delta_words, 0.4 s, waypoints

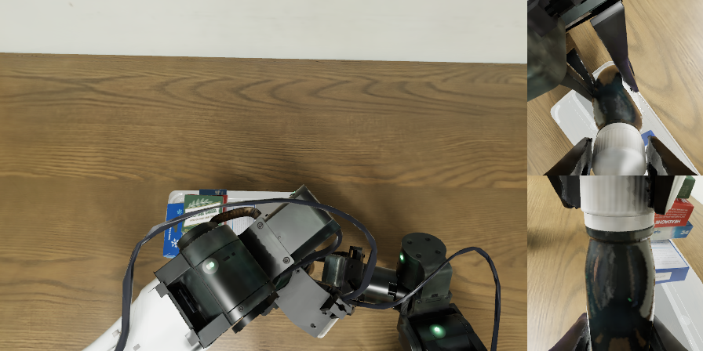R 69 595 51, -92 31 26, 22 -15 96, 32. L 36 526 45, 31 95 9, -61 27 -74, 30. Camera 765, 0 94 34, 100 0 0

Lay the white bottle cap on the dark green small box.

R left 1 near 1 tipaway 0 close 7 L left 1 down 3 tipnear 17 ccw 54 tipright 5 close 7
